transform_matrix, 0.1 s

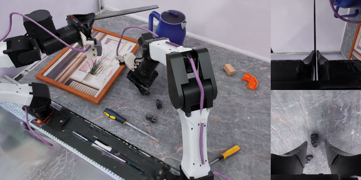R 295 15 29, -1 33 -95, 100 0 -1, 47. L 266 207 322, 94 -35 0, 0 0 -100, 5. Camera -205 -227 716, 54 31 -78, 50 -87 0
right matrix: 0.001 1.000 -0.008 0.295 0.945 0.002 0.326 0.015 0.326 -0.008 -0.945 0.029; gripper: 0.047
left matrix: -0.350 -0.004 0.937 0.266 -0.937 -0.002 -0.350 0.207 0.004 -1.000 -0.003 0.322; gripper: 0.005

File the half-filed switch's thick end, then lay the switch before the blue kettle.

right matrix: -0.020 1.000 -0.016 0.292 0.944 0.024 0.328 0.014 0.328 -0.008 -0.944 0.022; gripper: 0.048
left matrix: -0.352 -0.006 0.936 0.266 -0.936 -0.002 -0.352 0.207 0.004 -1.000 -0.005 0.322; gripper: 0.000
